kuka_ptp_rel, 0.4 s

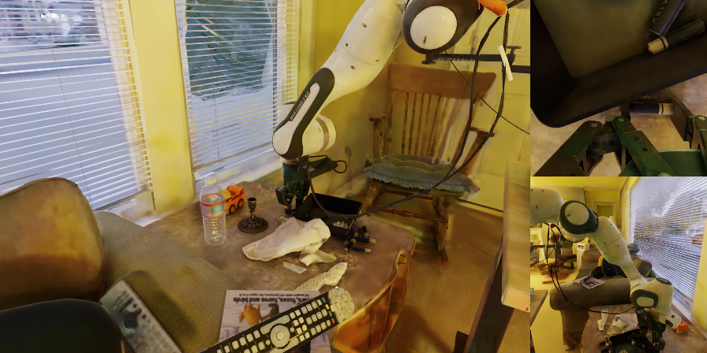R joints 11 78 -18 -75 33 148 -6, 663 -41 12, 0 0 -100, 25 97 0, 44. Camera 203 788 544, 52 -75 -40, -83 -56 -1

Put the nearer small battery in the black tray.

PTP_REL {A1 2.40, A2 -9.85, A3 -2.14, A4 -8.57, A5 -0.09, A6 -1.98, A7 -0.86}
GRIP(3.7)
